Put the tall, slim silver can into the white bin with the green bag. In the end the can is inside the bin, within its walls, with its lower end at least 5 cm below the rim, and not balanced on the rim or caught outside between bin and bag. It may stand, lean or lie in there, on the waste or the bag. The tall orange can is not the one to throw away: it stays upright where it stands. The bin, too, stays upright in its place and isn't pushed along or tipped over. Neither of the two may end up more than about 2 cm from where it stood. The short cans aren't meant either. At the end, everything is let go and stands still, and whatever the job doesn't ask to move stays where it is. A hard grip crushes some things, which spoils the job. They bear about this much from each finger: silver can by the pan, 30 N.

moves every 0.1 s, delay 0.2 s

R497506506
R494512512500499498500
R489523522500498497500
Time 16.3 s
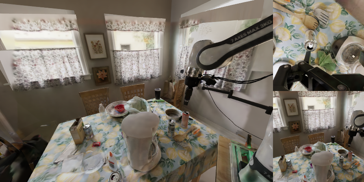C521 R575579380488599499448493415088e647477286

R485531529500497496500
R485530530500496496500
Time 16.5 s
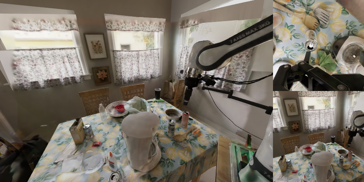C521 R574580380488599500448493415088e645476287

R484533533500496495500
R484535534500496495500
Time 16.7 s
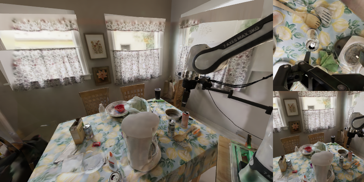C521 R573584383490599500448495415088e642474291

R484538536500495495500
R487529529499496496500
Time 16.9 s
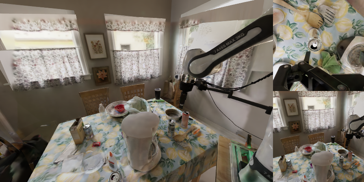C521 R571589386492600500449496414088e636473297

R488532527499496497500
R487535526500496497500
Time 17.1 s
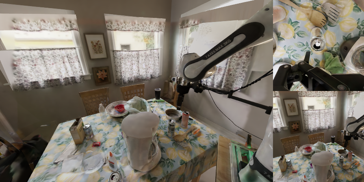C521 R569594390494600500450497413088e631472303

R487538525500496497500
R489531521500497497500
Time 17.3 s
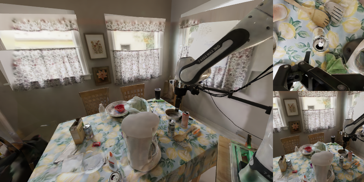C521 R568599393496600500452498412088e626471308

R491530518500497498500
R492526516
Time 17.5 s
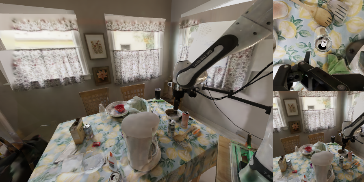C521 R567603395497600500453499412088e622472312

R493523514
R494520512500498499500
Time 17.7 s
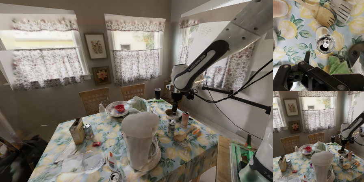C521 R566609397499600500454500411088e616473316

R495517511
R495512510
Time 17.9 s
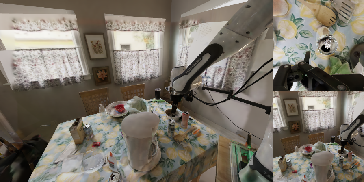C521 R566612398500600500454500411088e613473319

R495510509
R495509508
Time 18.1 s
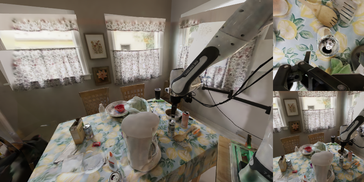C521 R566615398501600500455500411088e611474321

R496509508
R496510507
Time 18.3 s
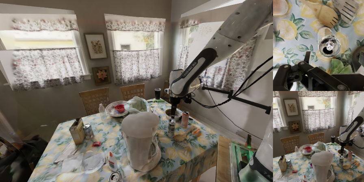C521 R566616399501600500455500411088e610475322

R496510507
R496507507
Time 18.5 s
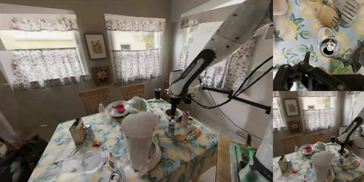C521 R566617399501600500455500411088e609475323

R496504506
R495502506
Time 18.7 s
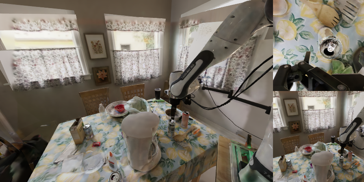C521 R566619399501600500455500411088e608475324

R495500506
R495500506
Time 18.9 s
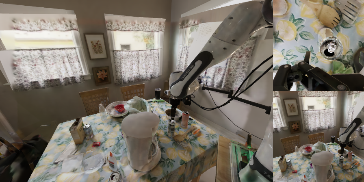C521 R566619399501600500455500411088e608475324

R495500506
R497501505
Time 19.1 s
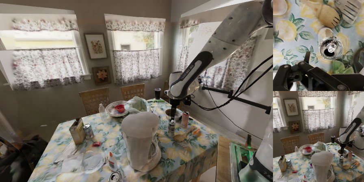C521 R566620399501600500455500411088e608476324

R498501504
R500501502
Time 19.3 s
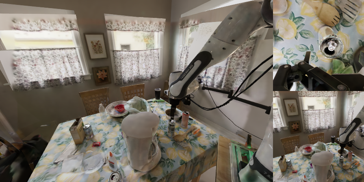C521 R565619400500600500455500411088e607476324

hold
hold
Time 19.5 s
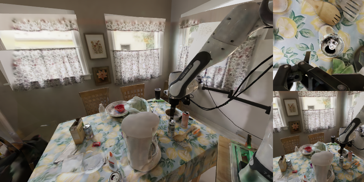C521 R564620400500600500455500410088e607476325

hold
hold
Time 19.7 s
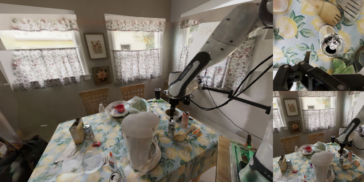C521 R564620401500600500456500410088e606476325

R500508500
R499516500
R499528499
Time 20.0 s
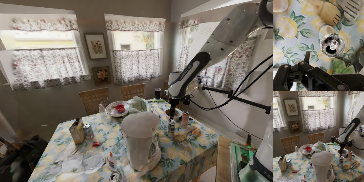C521 R564620401500600500456500410088e606476325

R499535499
R499532498
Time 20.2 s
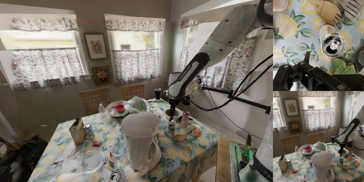C521 R564621401500600500455500410088e606476326

R498529498
R497524499
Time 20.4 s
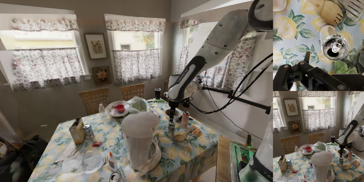C521 R564626401500600500455500411088e602478328

R497520500
R497517501
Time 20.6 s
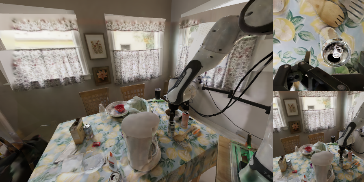C521 R565630400500600500455500411088e599480331

R498514501
R499509501
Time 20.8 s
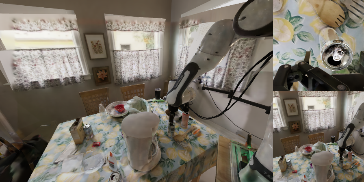C521 R564633400500600500455500410088e598481332

R499508501
R499508501
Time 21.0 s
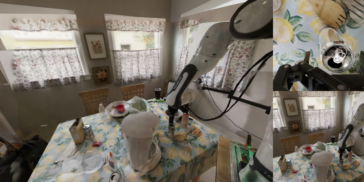C521 R564635400501600500456501410088e596482333

R498509501
R498511500
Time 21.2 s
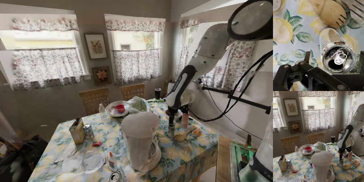C521 R564636401501600500456501410088e595483334

R498509500
R499506500
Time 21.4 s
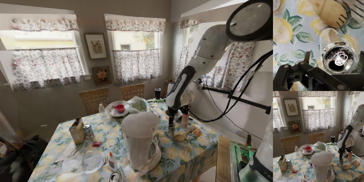C521 R564637401501600500456501410088e595483335

R499503500499500501469
R499501501499500501469
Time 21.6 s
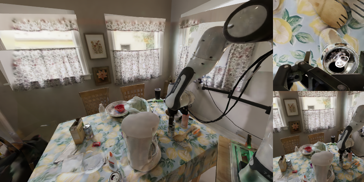C521 R564639401501600500456501410088e594484336

R499500500500500501472
R499500500500501501481
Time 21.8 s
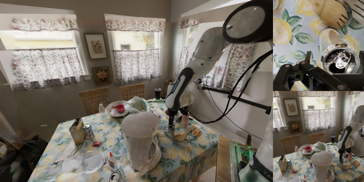C521 R564639401501600500456501410081e593484336

R499500499500501501490
hold
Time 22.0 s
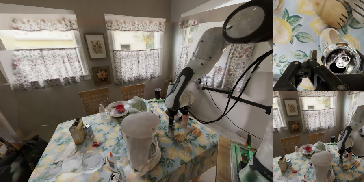C521 R564639401501600500456500410063e594484336

hold
hold
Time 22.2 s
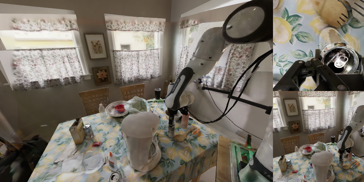C521 R563639401500600500456500410057e594484336

R501500498
R501500498
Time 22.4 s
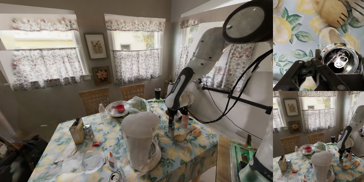C521 R563639401500600500455500410057e594484336

R501500498
R501500498
R501500498
R501500498
R501500498
R501500498
R501500498
R501500498
R501500498
R501500498
R501490499
R501479499
R501459499
R501439498
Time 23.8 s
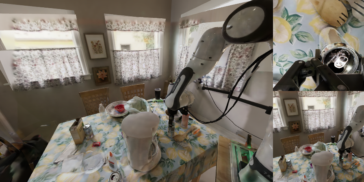C521 R563639401500600500455500411057e594484336

R500421496
R499411494
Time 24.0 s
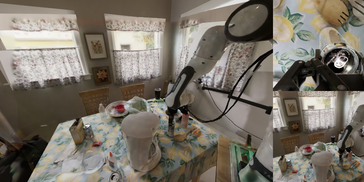C521 R563636402500600501455501411057e596483335

R496408495
R494409497498500499500
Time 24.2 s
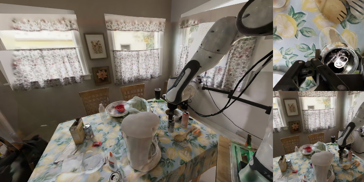C521 R563626403500600501455501411057e601479330

R487414504498498499500
R481418510499497498500
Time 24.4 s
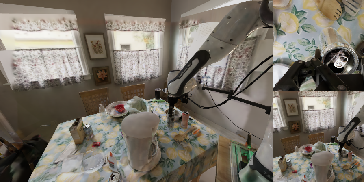C521 R561614403498600501455500411057e608475323

R471427519499497497500
R464434524499496496500
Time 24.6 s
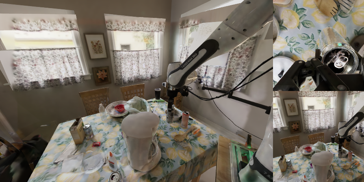C521 R559602403497600500456499410057e614473318

R461449527499497496500
R460461528499497496500
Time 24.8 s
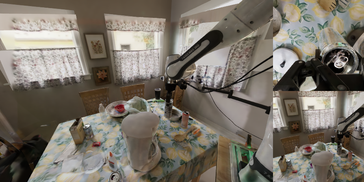C521 R555591406496600501458499409057e616473316

R460473528499498496500
R470485522498499496500
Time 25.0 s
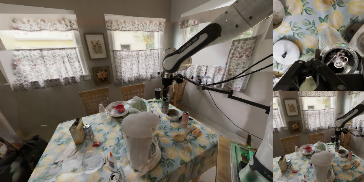C521 R549583409496600501460500408057e615473317

R468489523498499496500
R466490525497499496500
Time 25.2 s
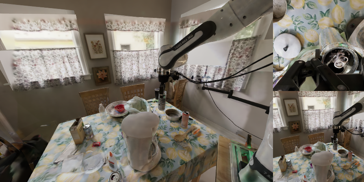C521 R544579412496600502461500408057e612473318

R460488528498498496500
R467490523498498497500
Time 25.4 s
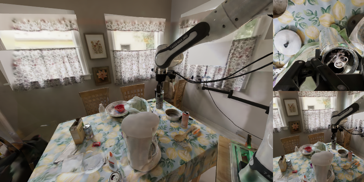C521 R540578415497600502462501408057e608475321

R465492524498497497500
R464494525498497497500
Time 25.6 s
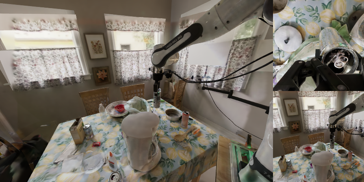C521 R536577418497600502462500408057e605476323

R459494529498497497500
R467495524498497497500
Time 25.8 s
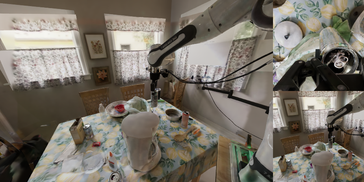C521 R531576421497600502463501407057e601478327

R465497525498496497500
R463498527498496497500
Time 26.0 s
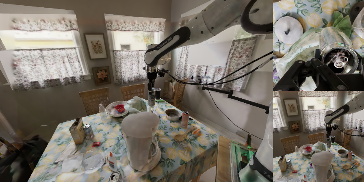C521 R525576424497600502463501407057e597480329

R459497530498496497500
R467497525498496497500
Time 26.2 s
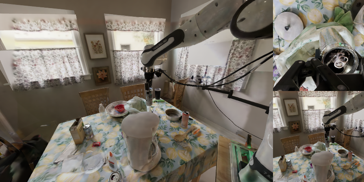C521 R521576427498600501464501407057e593483332

R467498525498496497500
R469498524498496497500
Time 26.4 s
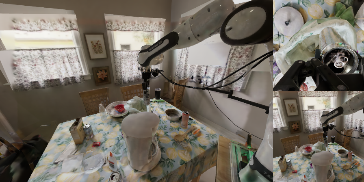C521 R516576430498600501465500406057e589486336

R470496524499496498500
R473496522499497498500
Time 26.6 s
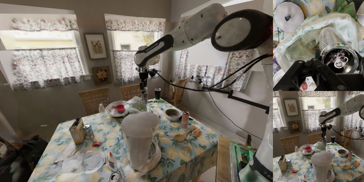C521 R511576433498600501466500406057e585490339

R477496519499497498500
R481496516499497498500
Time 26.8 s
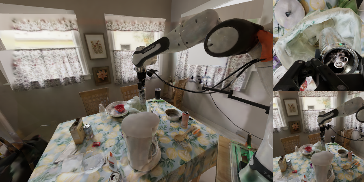C521 R507577436498600501467500406057e582494341

R484495513499497498500
R486495511499497498500
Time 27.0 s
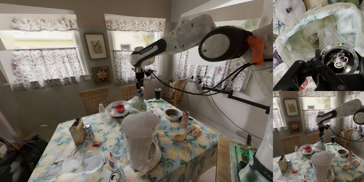C521 R504577438499600501467501405057e580497344

R488495510498498498500
R488495509498498498500
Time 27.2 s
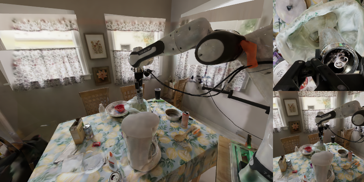C521 R502577439499600501468501405057e578499345

R489495509499498499500
R490495508
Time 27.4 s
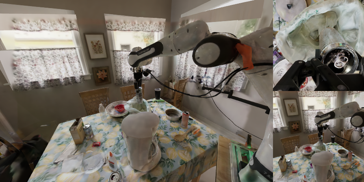C521 R501577440499600501468500405057e577502347

R493495506
R495495503499498498500
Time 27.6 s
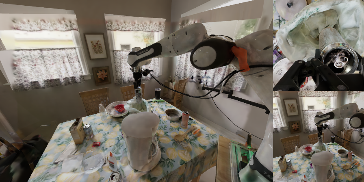C521 R500577441499600500468500405057e576503348

R497495502499498498500
R498495502499498498500
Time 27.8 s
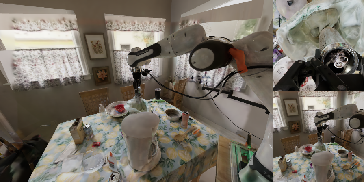C521 R499577442499600501468500405057e575505349

R498495501
R499495501
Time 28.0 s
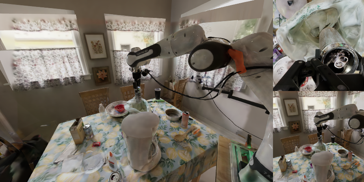C521 R499577442499600501469500405057e575505349

R498494502
R497493503
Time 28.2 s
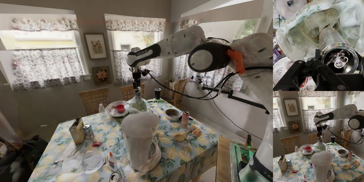C521 R499577442500600500469500405057e575506349

R497494503
R498495502
